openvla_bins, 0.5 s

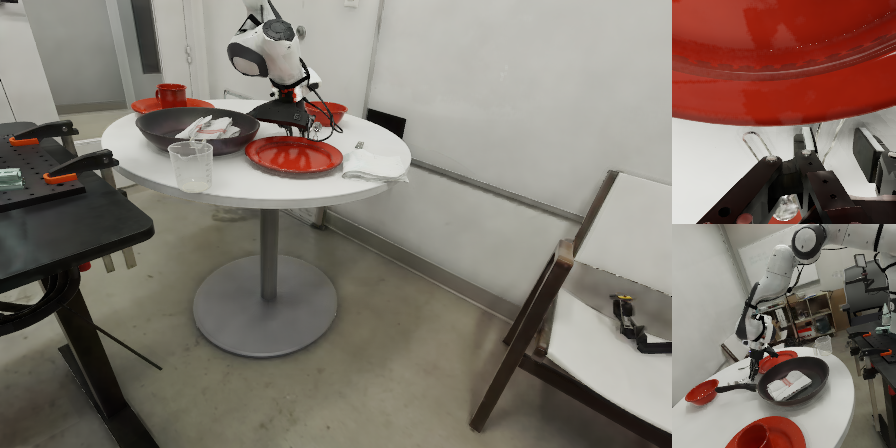R -123 -277 1045, 2 46 89, -97 -21 12, 34. Camera 336, 11 -85 -52

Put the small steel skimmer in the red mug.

128 128 128 128 128 128 99
